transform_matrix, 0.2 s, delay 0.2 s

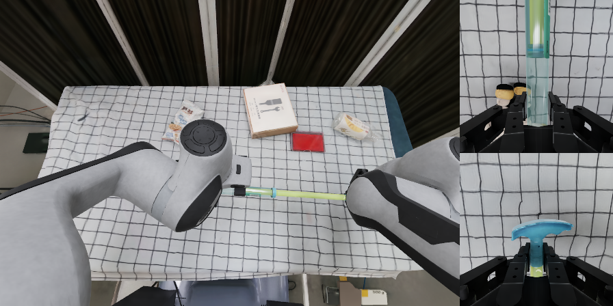R 429 -356 112, -3 1 -100, -100 -2 3, 15. L 420 42 117, -3 -1 -100, -100 -2 3, 25. Camera 298 -3 724, 36 2 -93, 9 -100 1
right matrix: 0.020 -0.999 -0.031 0.429 -1.000 -0.021 0.009 -0.356 -0.010 0.030 -0.999 0.112; gripper: 0.015
left matrix: 0.019 -0.999 -0.030 0.420 -1.000 -0.019 -0.005 0.042 0.004 0.030 -1.000 0.117; gripper: 0.025

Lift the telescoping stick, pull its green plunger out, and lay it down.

right matrix: 0.086 -0.996 -0.001 0.388 -0.996 -0.086 -0.001 -0.388 0.001 0.001 -1.000 0.108; gripper: 0.000
left matrix: 0.087 -0.996 -0.001 0.346 -0.996 -0.087 -0.003 0.087 0.003 0.001 -1.000 0.110; gripper: 0.000
